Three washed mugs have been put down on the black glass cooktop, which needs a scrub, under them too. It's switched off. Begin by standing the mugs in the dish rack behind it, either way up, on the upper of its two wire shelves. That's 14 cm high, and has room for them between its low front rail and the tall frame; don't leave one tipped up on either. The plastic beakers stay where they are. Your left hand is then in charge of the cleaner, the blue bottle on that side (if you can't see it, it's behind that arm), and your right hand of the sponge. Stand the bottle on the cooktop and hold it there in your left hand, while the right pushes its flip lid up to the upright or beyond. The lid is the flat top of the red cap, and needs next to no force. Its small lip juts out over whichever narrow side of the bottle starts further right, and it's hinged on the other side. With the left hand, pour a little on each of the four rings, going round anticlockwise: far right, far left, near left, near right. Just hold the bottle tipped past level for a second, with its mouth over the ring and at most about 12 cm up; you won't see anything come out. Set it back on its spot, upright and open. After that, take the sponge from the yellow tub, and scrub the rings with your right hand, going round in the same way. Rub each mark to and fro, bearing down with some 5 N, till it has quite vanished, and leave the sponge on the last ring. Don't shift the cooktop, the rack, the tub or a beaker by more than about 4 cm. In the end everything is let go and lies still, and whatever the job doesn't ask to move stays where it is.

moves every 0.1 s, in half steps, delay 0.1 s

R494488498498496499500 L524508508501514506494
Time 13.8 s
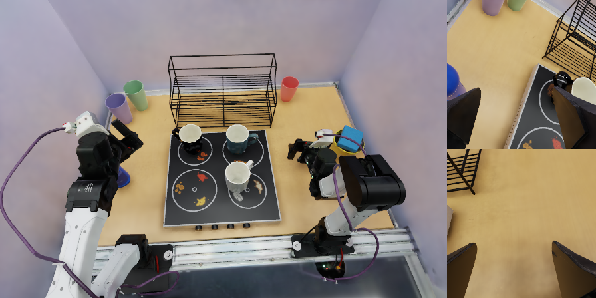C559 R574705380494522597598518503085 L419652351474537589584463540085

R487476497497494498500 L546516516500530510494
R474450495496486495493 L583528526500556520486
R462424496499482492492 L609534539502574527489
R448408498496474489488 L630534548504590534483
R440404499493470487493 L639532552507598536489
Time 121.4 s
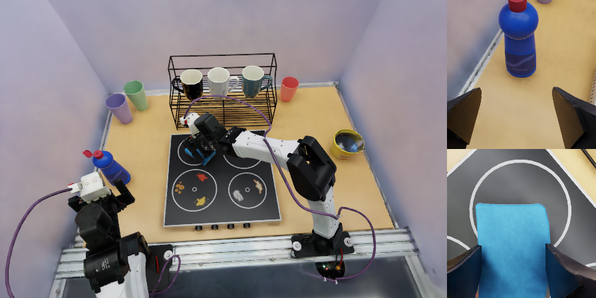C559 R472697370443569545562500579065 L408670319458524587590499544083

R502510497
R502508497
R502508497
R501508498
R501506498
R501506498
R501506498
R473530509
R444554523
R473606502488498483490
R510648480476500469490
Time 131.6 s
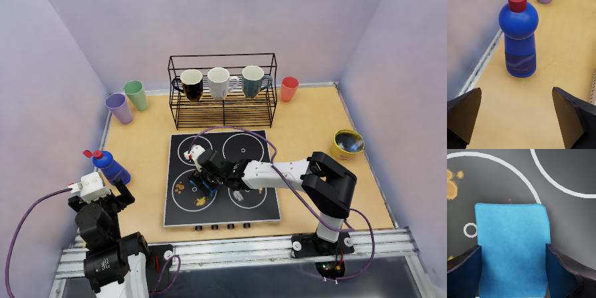C559 R478706342445574539558500582065 L408670319458524587590499544083

R460546529496498495490
R458552531496498495490
R463556532495498494490
R513576493488498480490
R561596457480496467490
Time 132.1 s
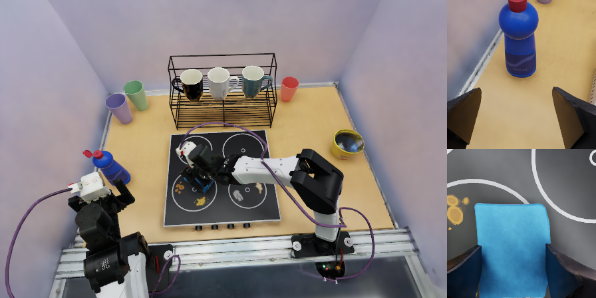C559 R471706346445573539558500582065 L408670319458524587590499544083

R593600433478496463490
R615604420476496459490
R626600413476498456490
R631604409476498453490
R598582432478498463490
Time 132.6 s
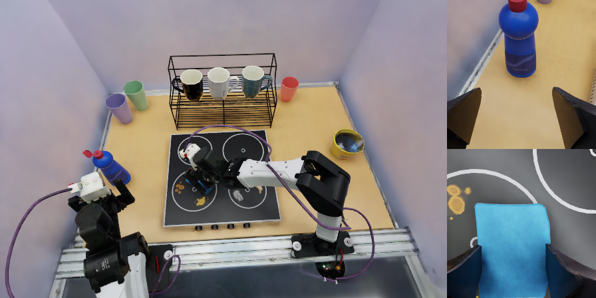C559 R476706342443572541558500581065 L408670319458524587590499544083

R570558453483498469490
R529514479492498484490
R494470501500500500490
R444456500502500504490
R392442502504500511490
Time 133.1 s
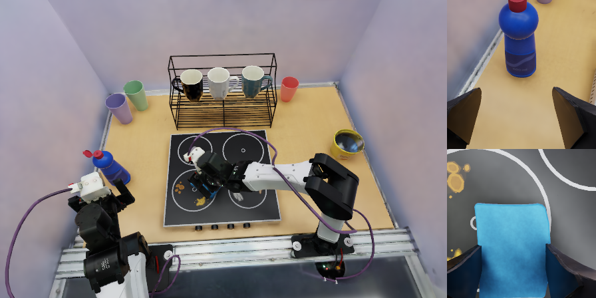C559 R478704339445574540558499581065 L408670319458524587590499544083

R356454497504500511490
R357496488
R403538488496504489490
R438552492494506485490
R477544500495506486490
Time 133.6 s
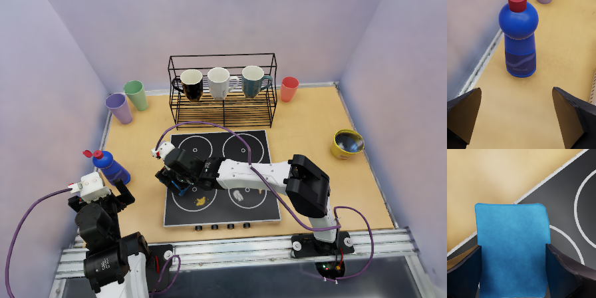C559 R451694337438567540556502583065 L408670319458524587590499544083

R492530507497506490490
R501526508501504493490
R499526507499504494490
R498524506
R498524506
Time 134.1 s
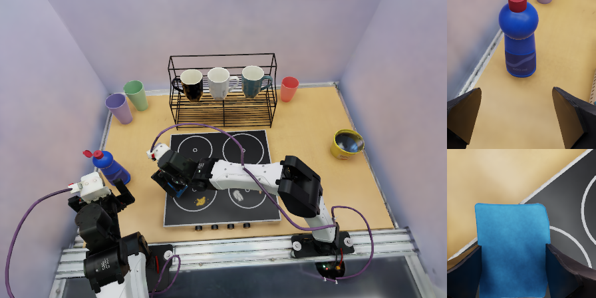C559 R451695337440569541557501582065 L408670319458524587590499544083

R496522505
R498518503
R500510503
hold
R499496502
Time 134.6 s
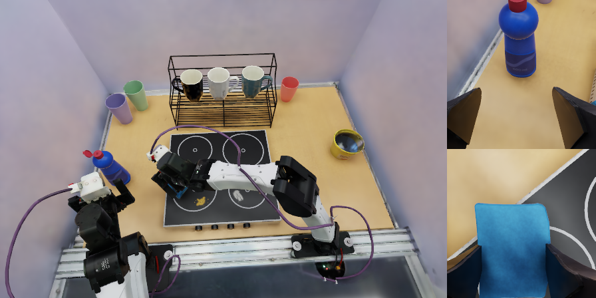C559 R450698337442570541558500581065 L408670319458524587590499544083

R499494502
R499496502
R499496502
hold
R499496502
R499496502
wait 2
R487522500
R473544499
R503598487493498482490
R542646472485496463490
R572630452483496459490
R592602437485494461490
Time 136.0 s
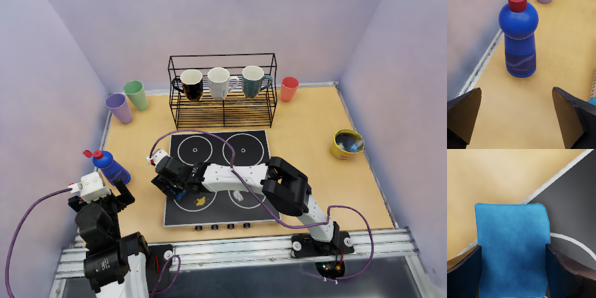C559 R449706338444572541558499581065 L408670319458524587590499544083

R613604423485494458490
R634604409481494453490
R645606405479492448490
R650608404479490446490
R604596444483492457490
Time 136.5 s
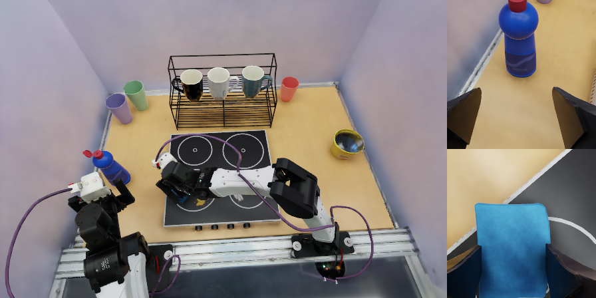C559 R454705334443570543560500580065 L408670319458524587590499544083

R558578487488496470490
R533572510491496475490
R516564522493496479490
R504560528493496482490
R491556538495498486490
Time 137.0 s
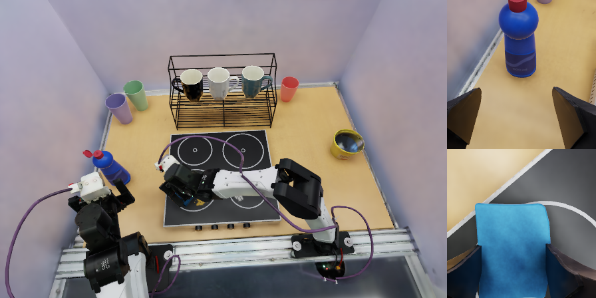C559 R455706333445573540559500581065 L408670319458524587590499544083

R485560542497498488490
R485564542499498489490
R536584493491494473490
R578600452487492462490
R604602434485492458490
